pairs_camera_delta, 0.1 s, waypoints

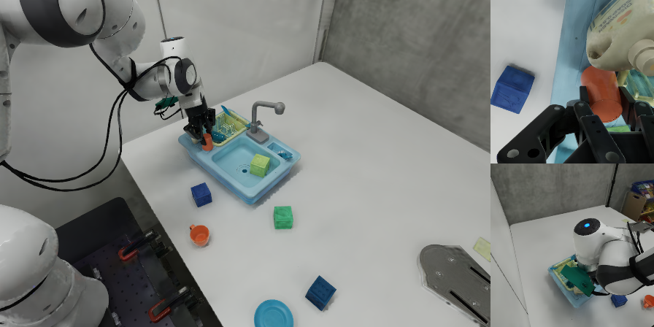R -136 -86 998, 18 75 63, 57 -61 55, 35. Camera 828, 0 -67 -75

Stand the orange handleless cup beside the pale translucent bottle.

position x=-1 y=+0 z=-2 rotation rx=+0.2 ry=-0.4 rz=-0.2 grip=-35
